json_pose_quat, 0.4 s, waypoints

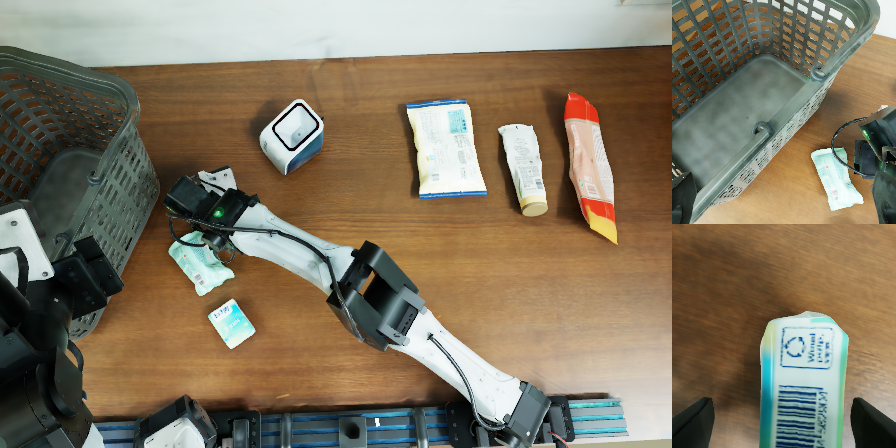R 379 202 19, 43 8 -90, 31 -95 6, 68. L 199 339 375, 73 29 -62, 37 -93 0, 89. Camera 15 30 919, 36 -2 -93, -5 -100 0
{"right": {"position": [0.379, 0.202, 0.019], "rotation": [0.006, -0.962, -0.158, -0.224], "gripper": 0.068}, "left": {"position": [0.199, 0.339, 0.375], "rotation": [0.082, -0.885, -0.167, -0.427], "gripper": 0.089}}

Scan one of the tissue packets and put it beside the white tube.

{"right": {"position": [0.385, 0.200, 0.021], "rotation": [0.006, -0.962, -0.154, -0.226], "gripper": 0.025}, "left": {"gripper": 0.090}}
